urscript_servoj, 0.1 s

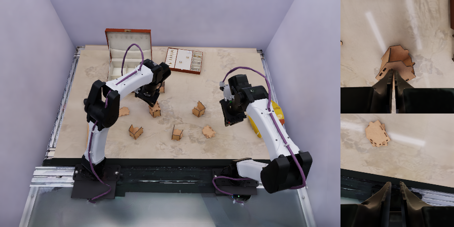R joints 14 69 64 -70 0 -1, 198 -254 158, 23 7 -97, 26 -97 0, 14. L joints -37 120 100 -77 -15 -109, 319 85 77, 5 27 -96, 95 -30 -3, 3. Camera -193 -7 960, 47 0 -88, 3 -100 2
servoj([0.2405, 1.2034, 1.1128, -1.2249, -0.0044, -0.0194]) # right
rq_move(214) # right
servoj([-0.6394, 2.0904, 1.7500, -1.3444, -0.2536, -1.9037]) # left
rq_move(248) # left

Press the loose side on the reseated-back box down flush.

servoj([-0.6392, 2.1033, 1.7773, -1.3846, -0.2515, -1.9032]) # left
